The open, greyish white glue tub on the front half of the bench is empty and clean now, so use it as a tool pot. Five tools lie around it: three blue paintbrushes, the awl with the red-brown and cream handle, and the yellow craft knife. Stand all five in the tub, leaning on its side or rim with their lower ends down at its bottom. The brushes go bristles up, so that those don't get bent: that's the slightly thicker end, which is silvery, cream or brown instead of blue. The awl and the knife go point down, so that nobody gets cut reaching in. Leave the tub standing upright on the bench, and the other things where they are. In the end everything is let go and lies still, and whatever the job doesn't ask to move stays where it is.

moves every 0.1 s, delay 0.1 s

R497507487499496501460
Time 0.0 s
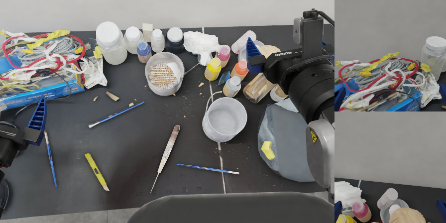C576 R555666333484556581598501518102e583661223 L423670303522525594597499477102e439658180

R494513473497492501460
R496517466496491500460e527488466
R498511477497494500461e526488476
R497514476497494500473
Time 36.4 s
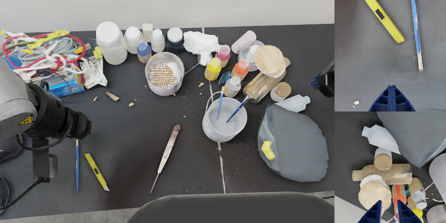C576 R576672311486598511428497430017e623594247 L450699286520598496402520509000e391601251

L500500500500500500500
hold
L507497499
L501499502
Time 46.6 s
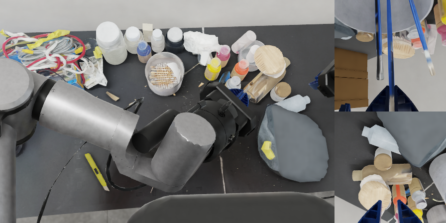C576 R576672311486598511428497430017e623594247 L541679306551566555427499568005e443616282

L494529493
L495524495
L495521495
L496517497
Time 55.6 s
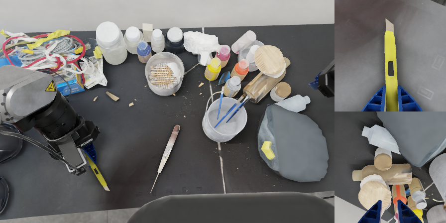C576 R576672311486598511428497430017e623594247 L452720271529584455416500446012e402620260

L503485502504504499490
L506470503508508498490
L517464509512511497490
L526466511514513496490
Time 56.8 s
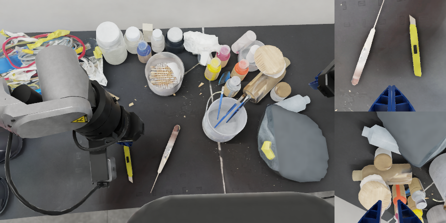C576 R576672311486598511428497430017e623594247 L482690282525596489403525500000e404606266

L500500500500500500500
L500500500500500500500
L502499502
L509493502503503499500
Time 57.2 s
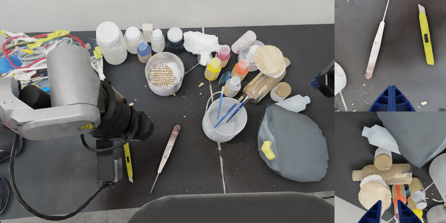C576 R576672311486598511428497430017e623594247 L486688282526596492404526506000e406605268

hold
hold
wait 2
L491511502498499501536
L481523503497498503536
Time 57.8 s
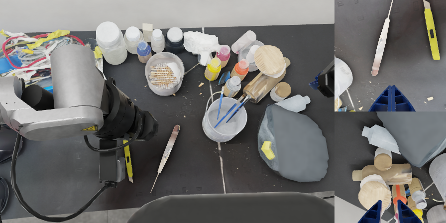C576 R576672311486598511428497430017e623594247 L485689283525596492404526507010e407606268

L480524502496497503526
L484523501496496503507
L484525502496495504500
L486525500495496505500
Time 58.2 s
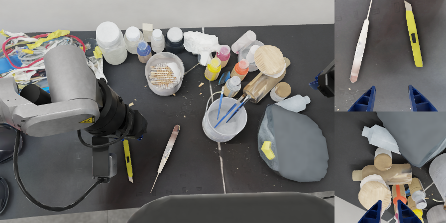C576 R576672311486598511428497430017e623594247 L478697284521597489402522501036e406608268

L490522500495496505500
L494519499495496505500
L495517498494496505500
L496514498494496504500e510513503
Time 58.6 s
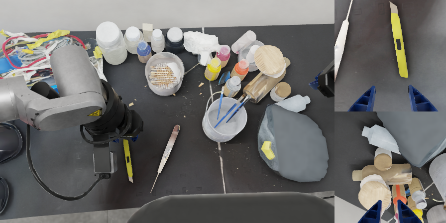C576 R576672311486598511428497430017e623594247 L475706284515597482401514494036e410613269

L497513498495496505500e509512503
L499511498495496505500
L500510498495496504500
L499506499497497502500
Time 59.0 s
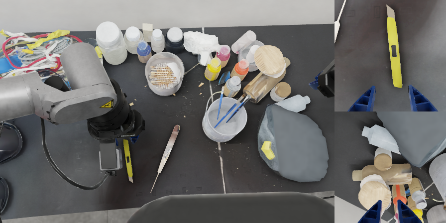C576 R576672311486598511428497430017e623594247 L474711283510596476401507488036e414617271

L499505499498498502500
L499506499497498503500
L499506499496498504500e511499506
L500506499497498503500e509497506
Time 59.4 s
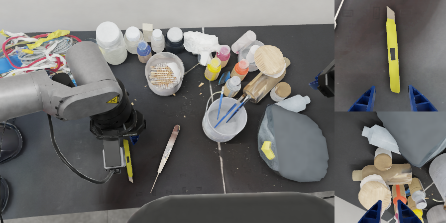C576 R576672311486598511428497430017e623594247 L473713283507596471401503485036e416618272

L500505501
L500506500499498501500
L500504500
L500502499
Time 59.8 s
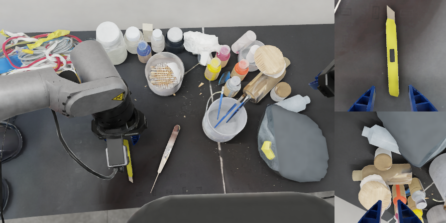C576 R576672311486598511428497430017e623594247 L474714283506595470401501483036e419618274

hold
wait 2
L500503498499499501492
L500504496499499501492
L499504496499500500495
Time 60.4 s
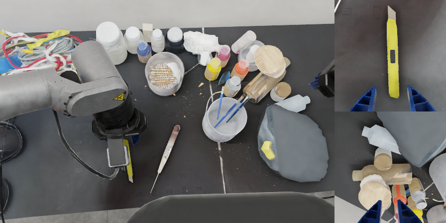C576 R576672311486598511428497430017e623594247 L474715282505595470402500482029e419619274

L499504496
L500504496
L500504497
L500505497
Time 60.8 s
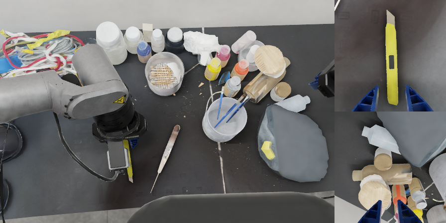C576 R576672311486598511428497430017e623594247 L473717281506595469402500482029e419619274

L500506498e503498502
L500505499e503497502
L499504502
L500504502
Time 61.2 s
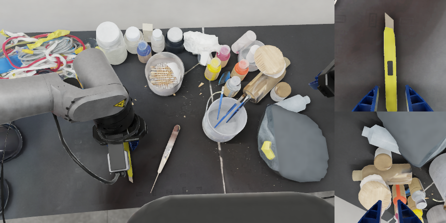C576 R576672311486598511428497430017e623594247 L473719280506595469402500482029e420620274

L500505501
L500505500
L500504500
L500504500
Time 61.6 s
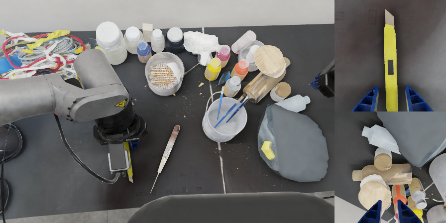C576 R576672311486598511428497430017e623594247 L473720281506595469402500482029e420620274

L500504500
L500504500
L500500500
hold
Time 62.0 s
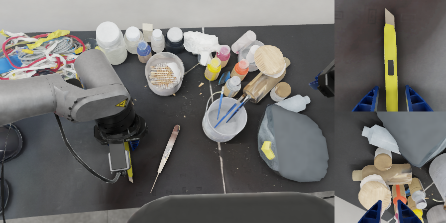C576 R576672311486598511428497430017e623594247 L473721281506595469402500482029e421621274

L500499500
hold
L500500500500500500472
L500501501500500500472
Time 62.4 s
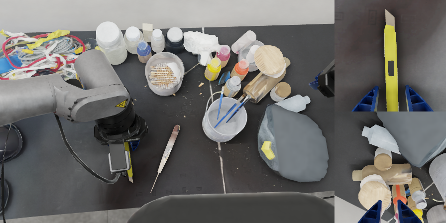C576 R576672311486598511428497430017e623594247 L474720280506595469402500482015e420620274

L502487502503503498486
L504473502507507496489
L512466505510511493489
L519468506512513492489
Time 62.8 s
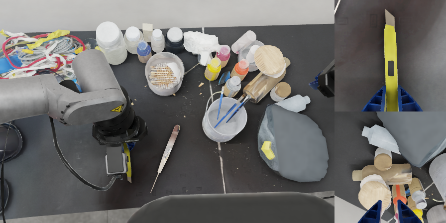C576 R576672311486598511428497430017e623594247 L475712281508597476401506491012e417615274

L524472507513514492490
L526474507513514492490
L528475507513513491490
L528476507512513491490e499496500
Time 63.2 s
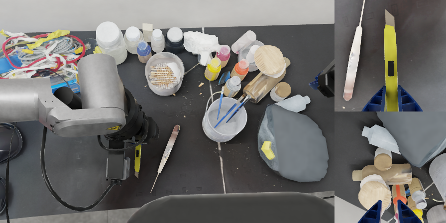C576 R576672311486598511428497430017e623594247 L484703283514598490402515510012e415610274

L528476507512514492490e500498500
L528476507512513492490
L528477505512513492490
L529476506513514492490
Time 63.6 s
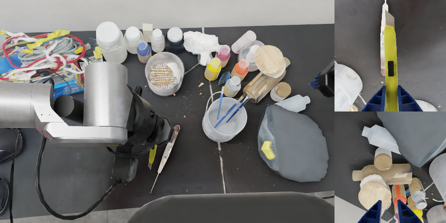C576 R576672311486598511428497430017e623594247 L495694287525597504408522531012e415608274

L529476506513514492490
L529475506513514491490
L517485503507508495490
L505494501502502499490
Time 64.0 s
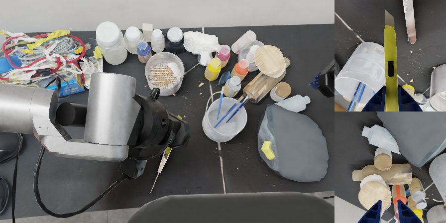C576 R576672311486598511428497430017e623594247 L506685289536592515418524551012e416607275

hold
hold
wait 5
L512491503505506496490
L523482505510511493490
